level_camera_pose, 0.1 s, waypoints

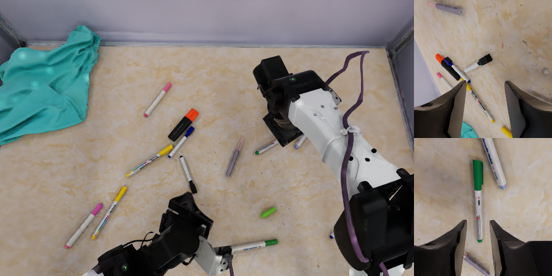R 185 688 276, 38 91 18, 48 -3 -88, 32. L -49 684 93, 45 70 55, -24 69 -68, 48. Camera 747, 0 93 36, 100 1 0
R546672319538591518548497412032 L488671273545570555476569432048

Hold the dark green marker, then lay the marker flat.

R546672319537591518548497413032 L496663275567556549473580447048
